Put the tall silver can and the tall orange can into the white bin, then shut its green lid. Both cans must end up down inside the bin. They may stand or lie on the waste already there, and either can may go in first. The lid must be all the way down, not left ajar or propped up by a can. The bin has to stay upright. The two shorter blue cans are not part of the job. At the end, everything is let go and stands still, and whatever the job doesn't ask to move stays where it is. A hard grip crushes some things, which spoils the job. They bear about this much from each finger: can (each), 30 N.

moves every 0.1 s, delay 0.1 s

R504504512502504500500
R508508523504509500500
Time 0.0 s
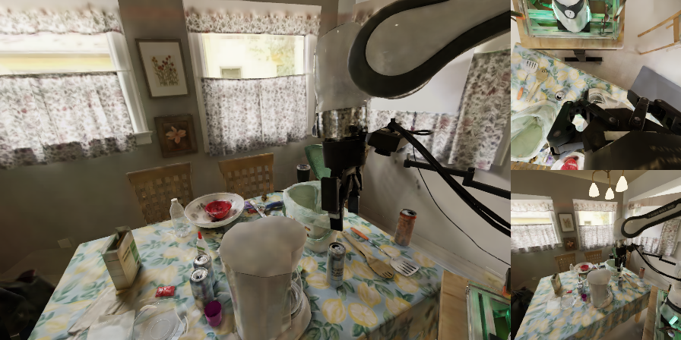C521 R541567338505598480433489426088e637476288

R516514543507516500500
R522519557509521500500
R527525566510525501500
R529529570511527501500
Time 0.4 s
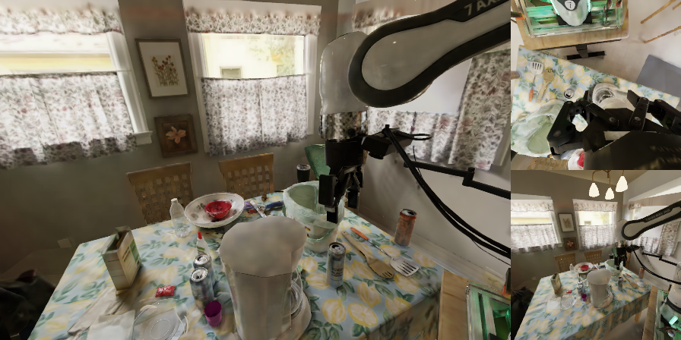C521 R545570350502599486423492436088e636476288

R528537568512528500500
R527543566512529500500
R524553559512529500500
R522559554512529500500
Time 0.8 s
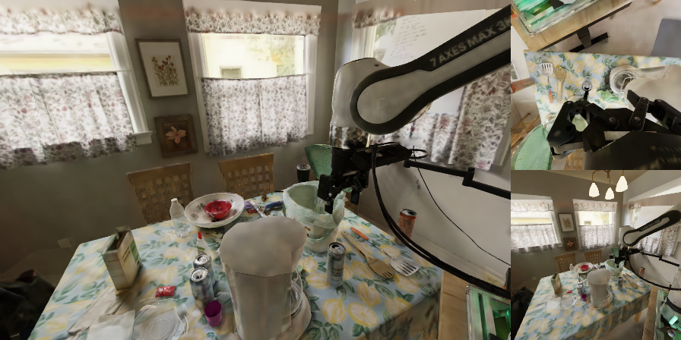C521 R553581371497600499409497459088e632475289

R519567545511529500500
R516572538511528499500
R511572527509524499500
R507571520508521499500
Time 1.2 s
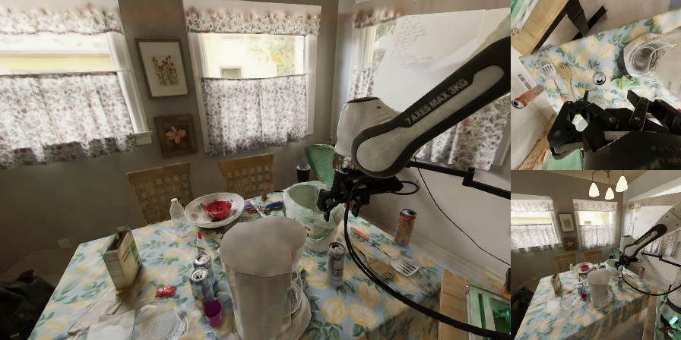C521 R559600385498599512401500487088e622474298

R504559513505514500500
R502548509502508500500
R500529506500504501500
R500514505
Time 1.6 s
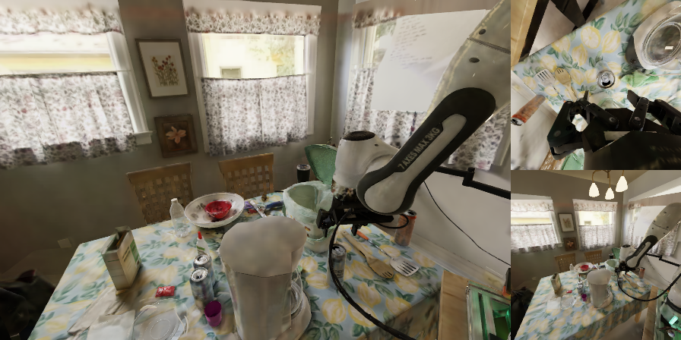C521 R560618388501599517400501500088e613474312

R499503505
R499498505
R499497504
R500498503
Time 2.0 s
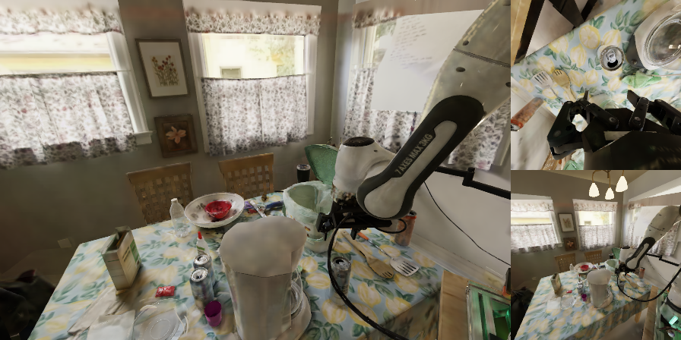C521 R560620389500599517400500501088e612475315

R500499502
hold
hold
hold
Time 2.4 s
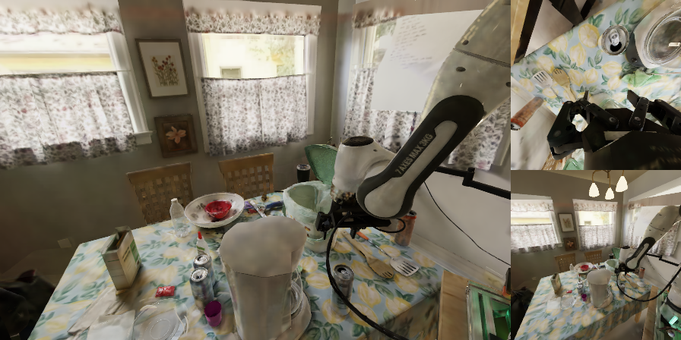C521 R560620390500598517400500502088e611475315

hold
R499499489500498499500
R497499478500496499500
R495497461500493499500
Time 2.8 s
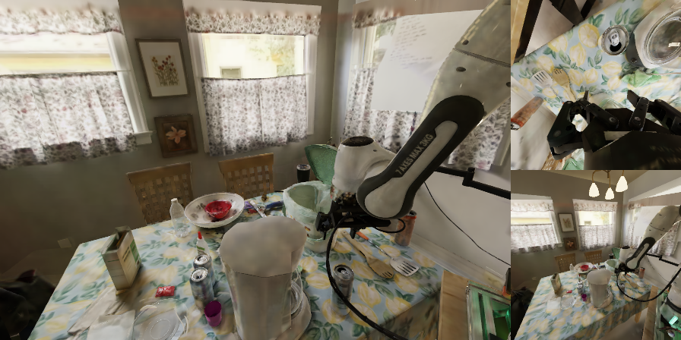C521 R560620389500598517400500501088e612475315

R495495448500491500500
R496492441501490500500
R496489439501490501500
R499489447501491502500
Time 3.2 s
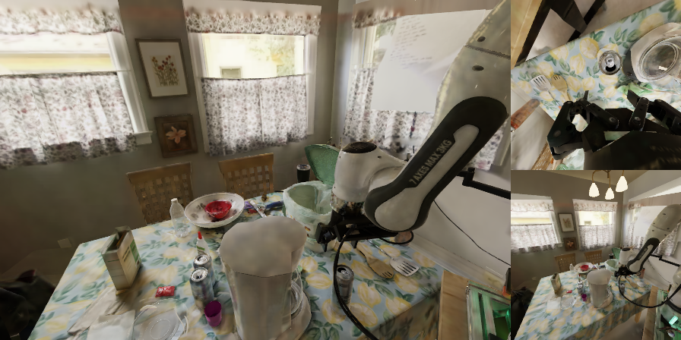C521 R556621377500599516400502492088e612474310

R500489456501493502500
R503491472501495502500
R504493484501496501500
R505495492
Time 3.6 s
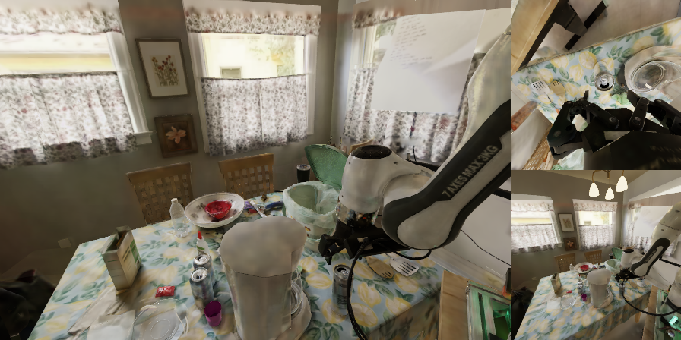C521 R555619365499598517401501486088e616473301

R504496494
R503497495
R503497495
R503497496
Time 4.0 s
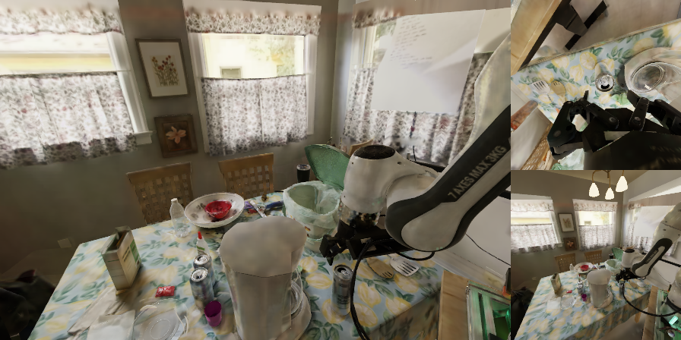C521 R556619364499598518401501485088e617473300

R502497497
R501498498
hold
hold
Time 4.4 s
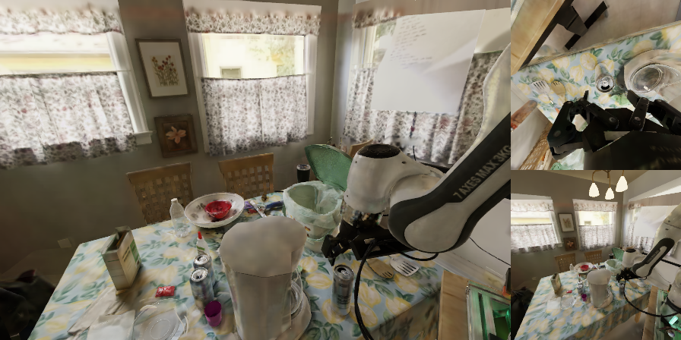C521 R556618363498598518401501484088e619473298

hold
hold
hold
hold
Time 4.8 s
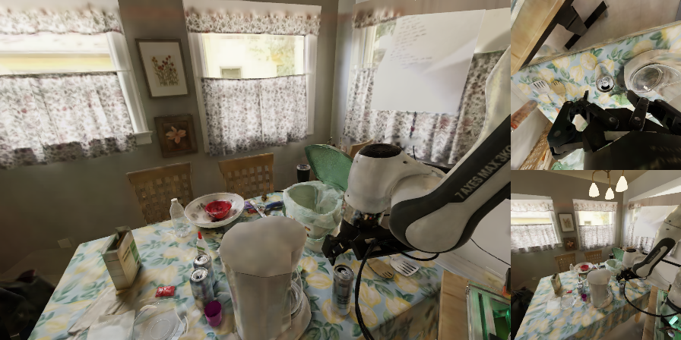C521 R556618363498598518401501484088e619473298

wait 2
R499512501
R499524502
R499536503
R498546503
R496545501
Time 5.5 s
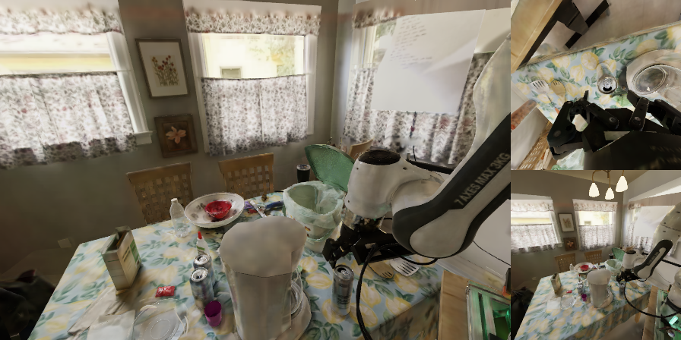C521 R557622364499598519402502483088e615474302

R491540500497502502500
R488527500497503503500
R486516500497503504500
R486508500498502504500
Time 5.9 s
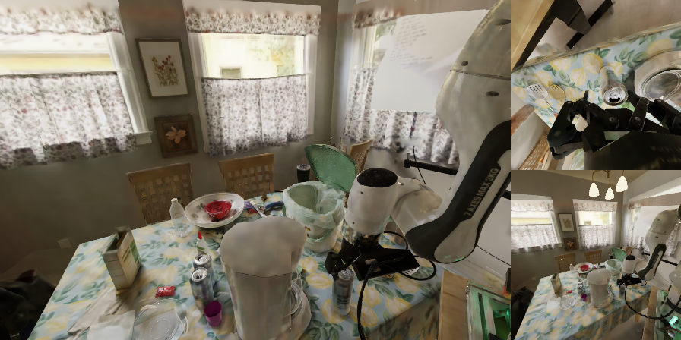C521 R559632365500598519402504483088e609476316

R488503499499501503500
R490501498
R491501498
R494501498
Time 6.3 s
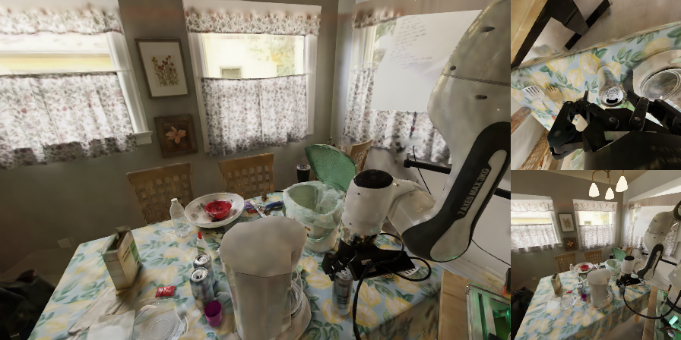C521 R557633365499598518401502484088e608476319

R496502499
R498502500
hold
hold
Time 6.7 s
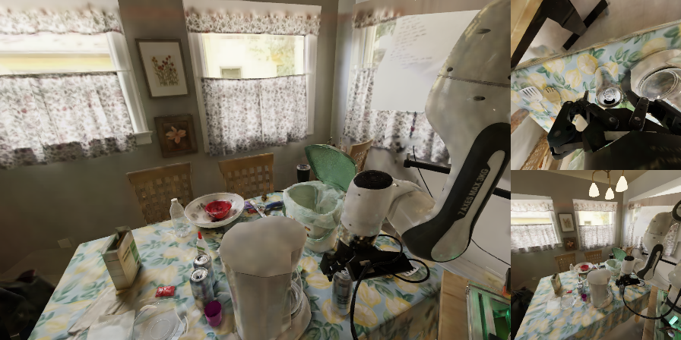C521 R556634364498598517401501484088e608477320

hold
hold
hold
hold
R501499500500500500469
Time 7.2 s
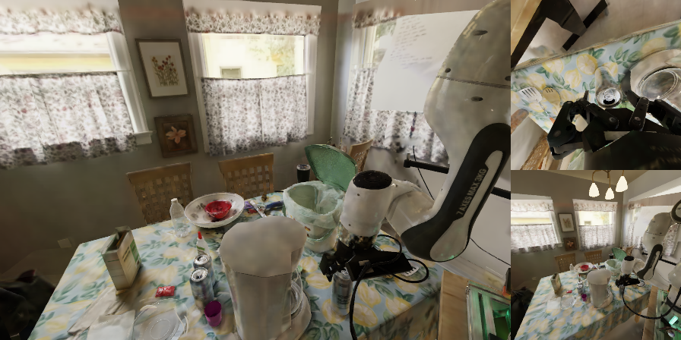C521 R556634364498598517401500484088e608477321

R501499500500500500469
R501499500500500500472
R501499500500500500482
R501499500500500500491
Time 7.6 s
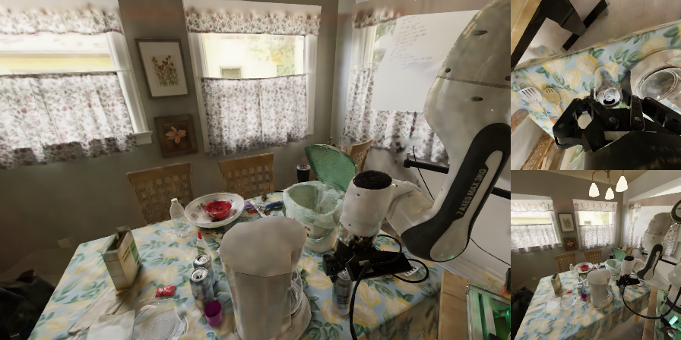C521 R556634364498598517401500484061e608477321

hold
hold
hold
hold
hold
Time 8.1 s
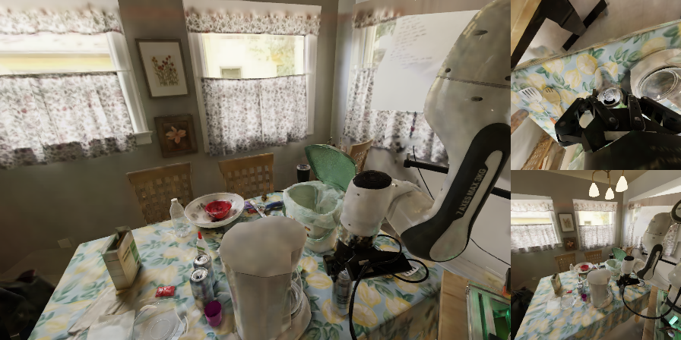C521 R556634365498599517401500485057e608477321

hold
hold
hold
hold
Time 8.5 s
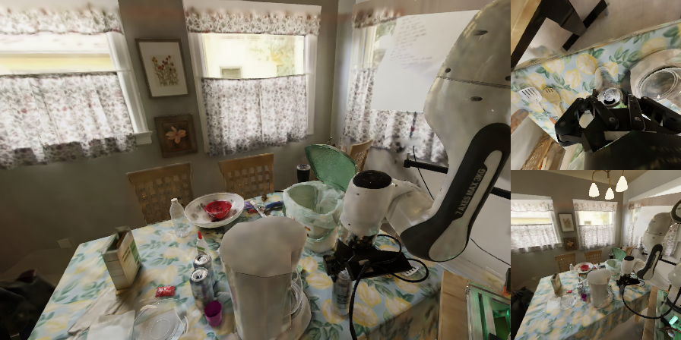C521 R556634365498599517401500485057e608477321

R501486499
R501472500
R500449500e528488421
R501429498503499499500e548490403
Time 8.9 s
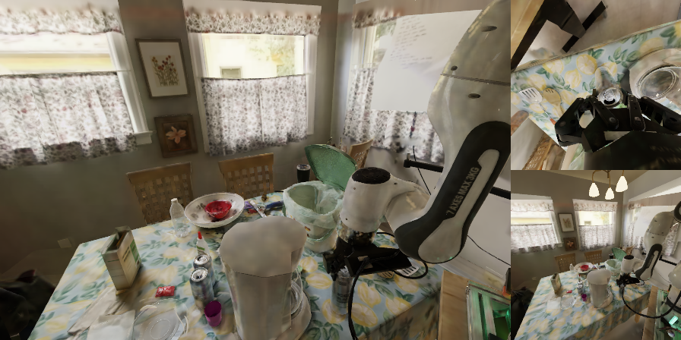C521 R555632365497599515401499486057e609476316

R503411496503501499500e568496394
R503399494503503500500
R504397497502511500500
R506400502501520500500
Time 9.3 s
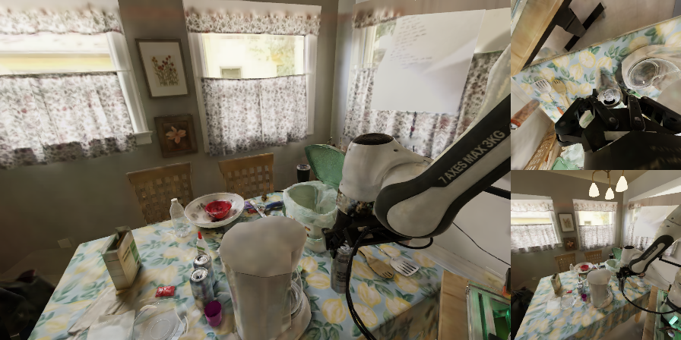C521 R554609366498599517401500489057e621474292

R503407516500526500500
R500414528499530499500
R497430549498533499500
R494444565497534498500
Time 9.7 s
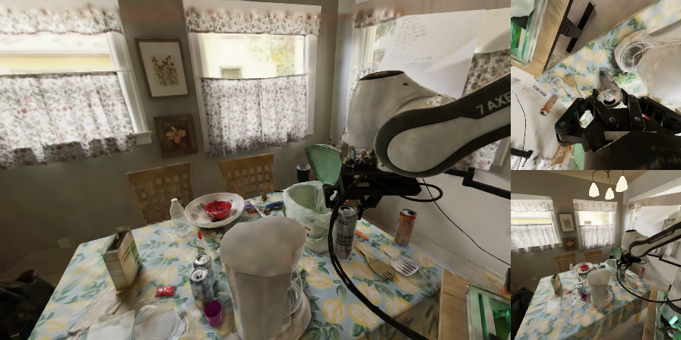C521 R555581370500598520401498511057e633478276

R491465580496534497500
R488481590496534496500
R485497596495535495500
R483506599495535496500
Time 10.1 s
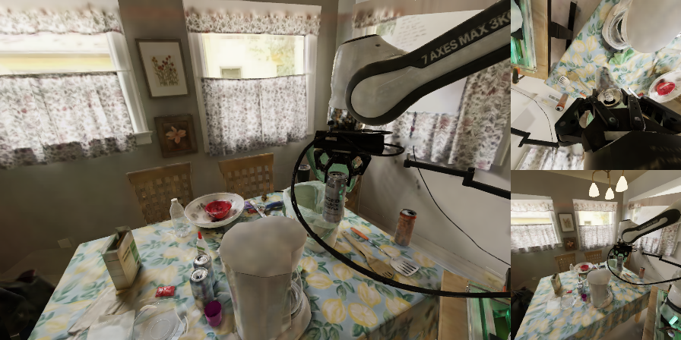C521 R554566389504598520409495542057e624476284

R482510601495535496500
R483511602495534496500
R483511602495534497500
R484511603496535497500
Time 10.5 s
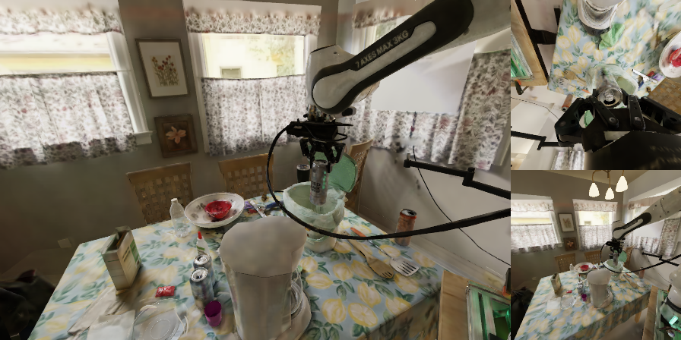C521 R550566415509598515427496569057e613475309

R486511599496528497500
R488512596497521496500
R491513582497513496500
R494513569497509496500
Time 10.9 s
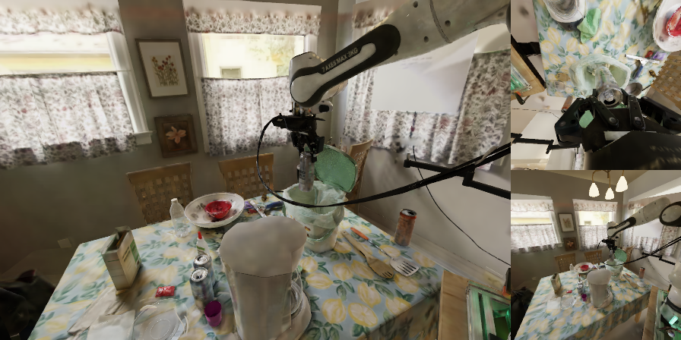C521 R546566440511599511445497583057e606482333

R497513547498507496500
R500512530498506496500
R503511517499505495500
R505510511499504495500
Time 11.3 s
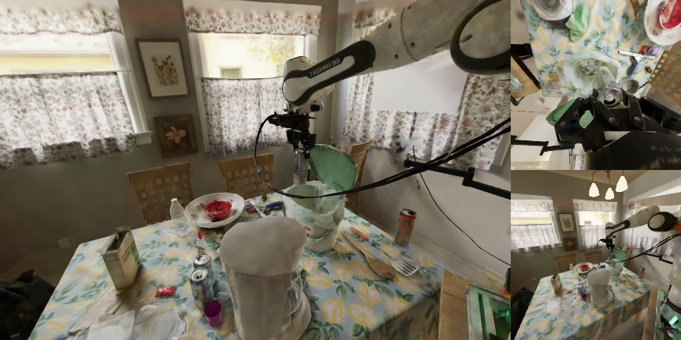C521 R543567452511599510447498585057e602489345

R506510508499504495500
R508512508499504495500
R506512508499504496500
R504510507500503497500
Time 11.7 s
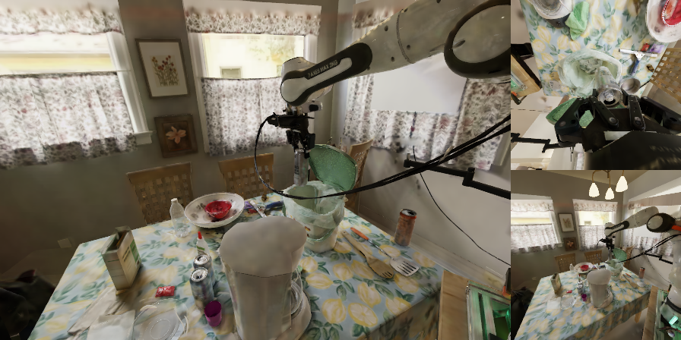C521 R544568453514599509449499586057e601490347

R501505504
hold
R500497499
R501496498
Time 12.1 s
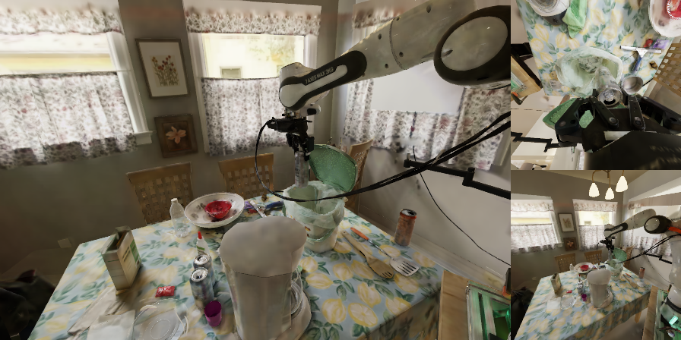C521 R544570455516598508451501587057e600492349

R501497498
R502499498
R502499497
R502499497
R502499497
R502499497
R502500497
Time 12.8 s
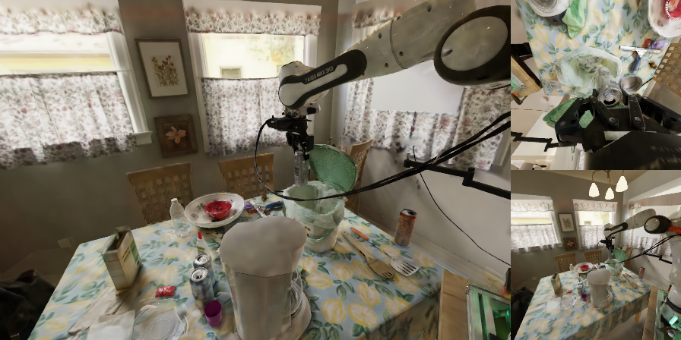C521 R544569455516598509451500587057e600492349

R502500497
R501501498
hold
hold
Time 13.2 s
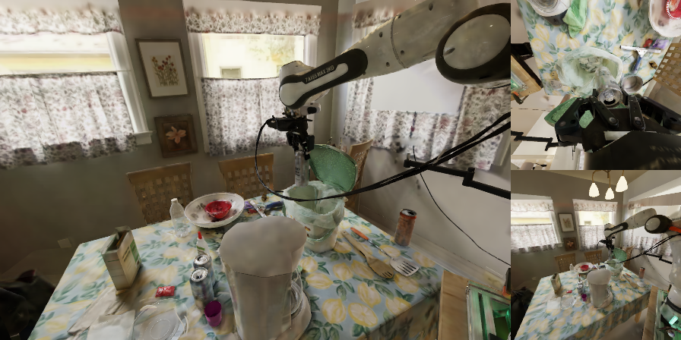C521 R545569455516598508451501587057e600492349

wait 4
R500511503
R502521505
R502538506
R502550506500501501500
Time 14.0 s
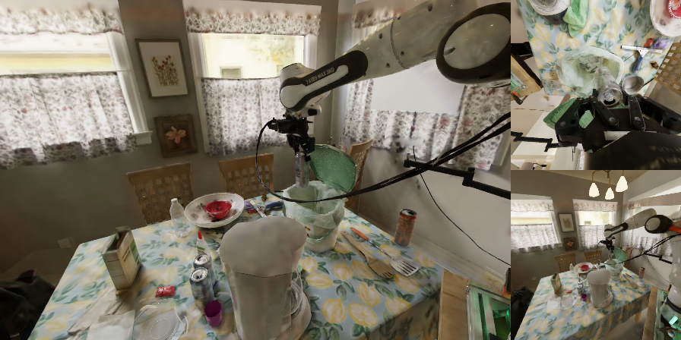C521 R545572455516598508451501587057e600492349

R500564506
R498573505
R497579505
R496581505
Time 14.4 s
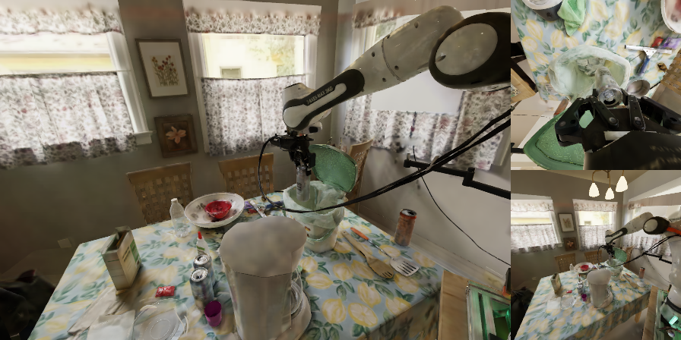C521 R546589455516598508451501587057e600494352

R496577505
R495572505
R495562505
R494553505
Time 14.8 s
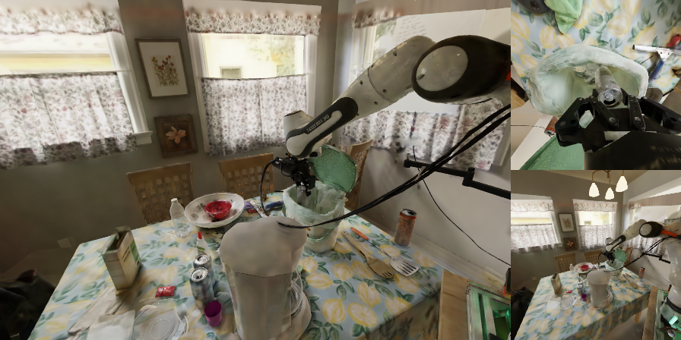C521 R547612455515599507451501587057e598500357

R494541506
R494532506
R494520506
R494511506
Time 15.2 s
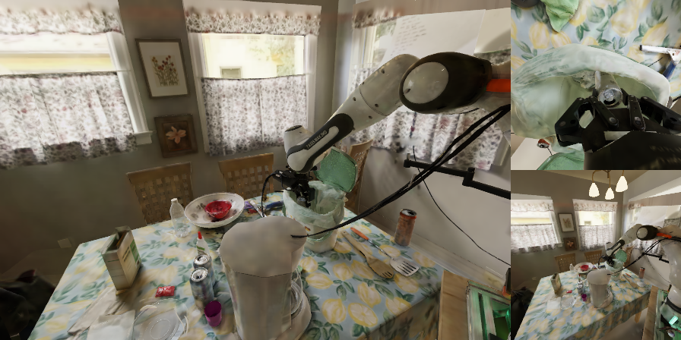C521 R547624454515599507451501587057e596505361

R494505506
R494503506
R495503505
R496504505
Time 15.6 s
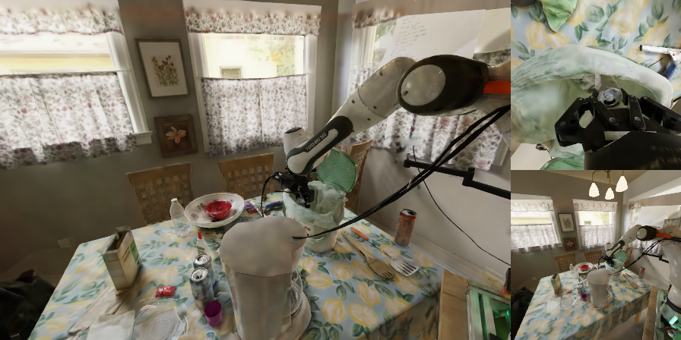C521 R546626455515598508451501587057e596506361

R498504504
R499503503
R500501502
hold
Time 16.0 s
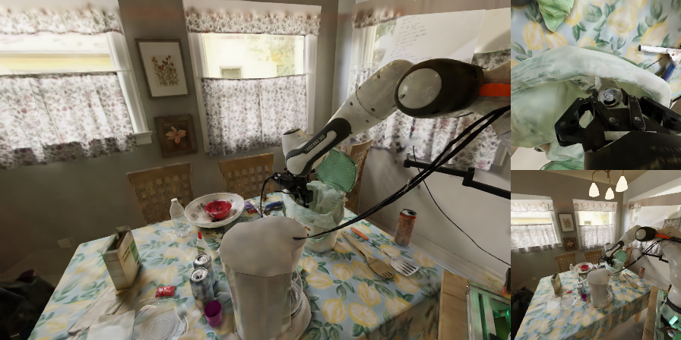C521 R546627456516598508452500588057e595507362

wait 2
R500499498
R501499498
R501499498
R501499498
R501499498
R501499498
R501499498499500500510
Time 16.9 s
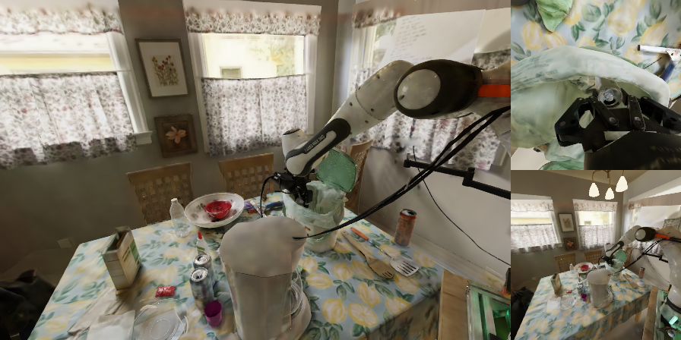C521 R545627456515598508452500588057e595507362

R501499498499500500510
R501499498499500500508
R501499498
R501499498
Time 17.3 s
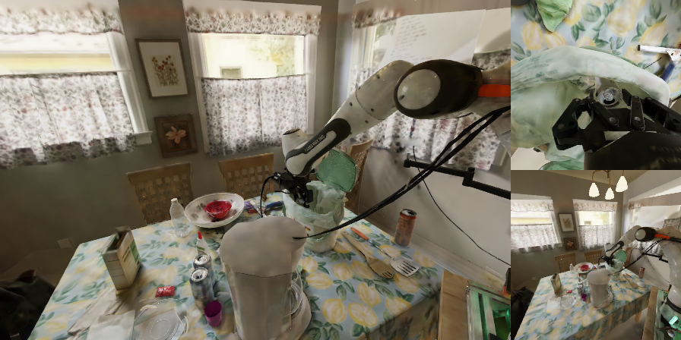C521 R545627456516598508452500588067e595507362

R501499498
hold
hold
hold
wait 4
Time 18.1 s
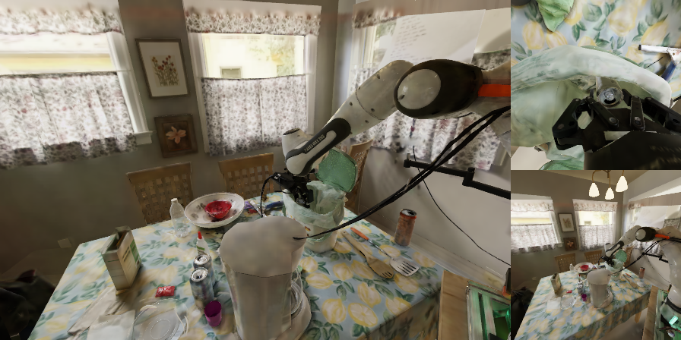C521 R546627456516598508452501588067e595507362

hold
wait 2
R499486499
R499471500
R500447500
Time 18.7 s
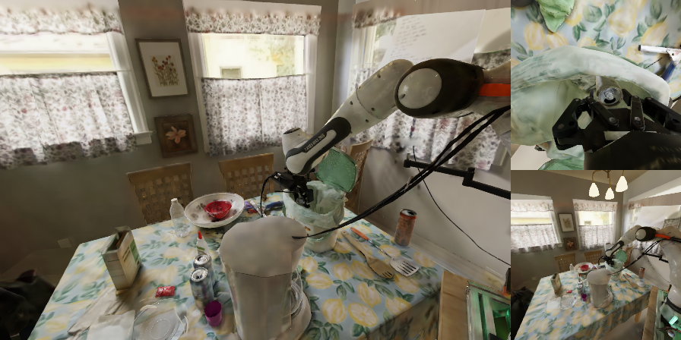C521 R546625456516599507452501588067e595506362

R500428500
R507421485
R515422469
R527445445
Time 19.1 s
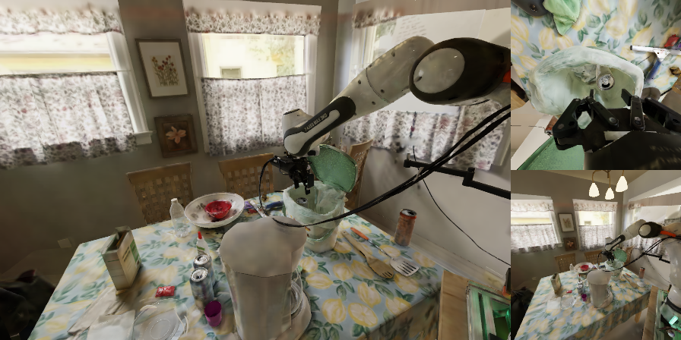C521 R546605455515599507452501588067e598498355

R537468426
R545488413
R547499408
R550502409503500501500
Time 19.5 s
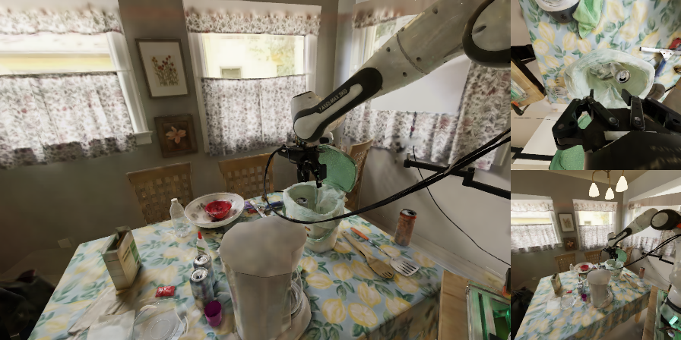C521 R554594436516599505452503588067e604485339

R551501410504500501500
R560499419504500501500
R567498427505500502500
R579498450505500503500
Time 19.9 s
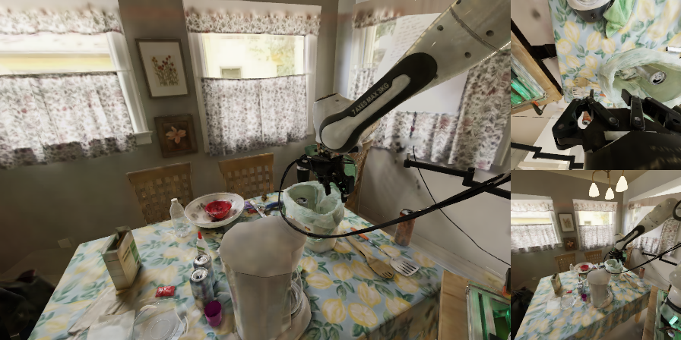C521 R568596410518598504452505588067e612476317

R588499469505500503500
R590500496505500503500
R588502516505500503500
R583503536504499502500
